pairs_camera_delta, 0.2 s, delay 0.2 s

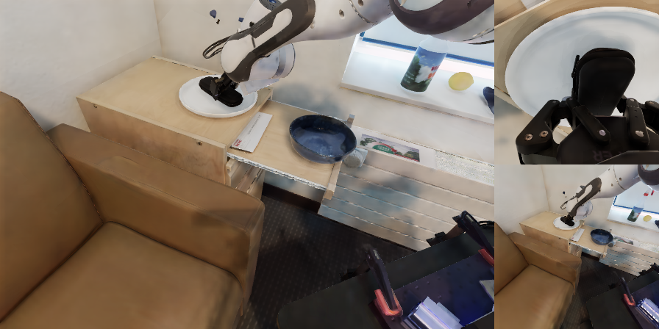R -82 -236 888, -42 39 82, -71 42 -56, 56. Camera 468, 6 -71 -70

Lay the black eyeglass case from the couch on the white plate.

position x=+1 y=+1 z=+0 rotation rx=-0.4 ry=+0.6 rz=+0.0 grip=+29
